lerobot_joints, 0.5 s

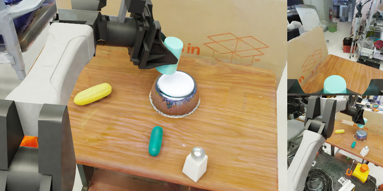R joints 9 149 140 -32 67 36, 613 -53 133, 43 -87 -25, -89 -45 4, 41. Camera 80 -147 639, 62 17 -77, 27 -96 0
{"j1.pos": 8.9, "j2.pos": 148.9, "j3.pos": 139.9, "j4.pos": -31.9, "j5.pos": 67.5, "j6.pos": 36.4, "grip.pos": 55}

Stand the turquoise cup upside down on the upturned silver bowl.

{"j1.pos": 8.6, "j2.pos": 143.1, "j3.pos": 111.7, "j4.pos": 23.3, "j5.pos": 68.6, "j6.pos": 5.4, "grip.pos": 47}
